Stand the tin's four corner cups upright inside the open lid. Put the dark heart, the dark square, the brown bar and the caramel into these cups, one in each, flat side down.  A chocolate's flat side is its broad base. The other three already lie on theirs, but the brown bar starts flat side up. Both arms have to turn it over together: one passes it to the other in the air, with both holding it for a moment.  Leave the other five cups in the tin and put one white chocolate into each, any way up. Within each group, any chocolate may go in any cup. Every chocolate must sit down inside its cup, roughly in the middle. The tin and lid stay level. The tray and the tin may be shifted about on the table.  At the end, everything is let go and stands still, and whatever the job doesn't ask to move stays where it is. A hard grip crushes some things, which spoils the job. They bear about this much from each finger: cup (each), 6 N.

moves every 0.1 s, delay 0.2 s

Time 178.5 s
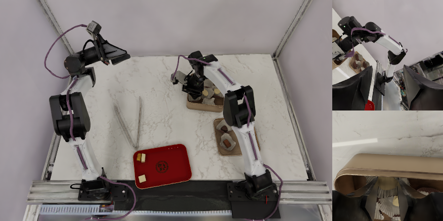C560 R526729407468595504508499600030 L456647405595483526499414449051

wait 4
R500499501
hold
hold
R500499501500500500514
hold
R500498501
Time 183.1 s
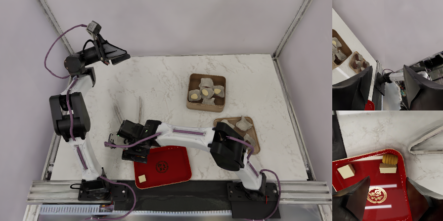C560 R464719327460591504505497600060 L456647405595483526499414449051

R499502500
hold
hold
hold
hold
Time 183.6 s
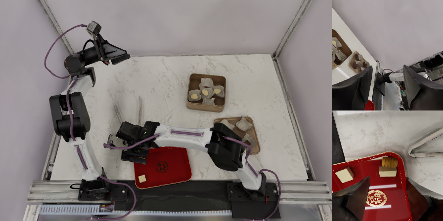C560 R463721327460592505505496600060 L456647405595483526499414449051

hold
R500504500499504499494
R499509500498508498494
R500515499498507497488
R500519499498505496492
R500518499498502496494
R500512500499501497500
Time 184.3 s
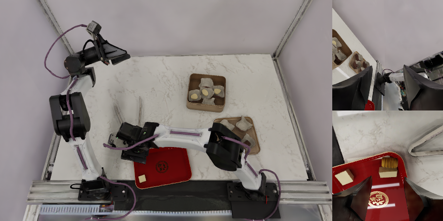C560 R463724327463593506511498599048 L456647405595483526499414449051

R500509500
R499507500500501498500
R500508500
R500511500499500497500
R500511499499500497500
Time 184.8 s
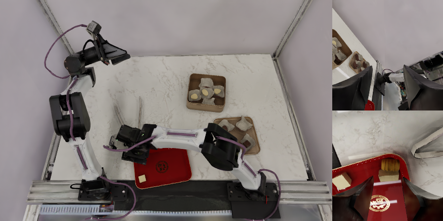C560 R464728327466594506512498599048 L456647405595483526499414449051

R500509500
R499504500
hold
R498499500500500500494
R498499500500500500494
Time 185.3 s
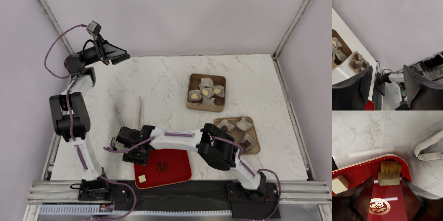C560 R465731327468595505512499599048 L456647405595483526499414449051

R498499500500500500488
R498499500500500500488
R498499500500500500488
R499499500500500500488
R500499500500500500494
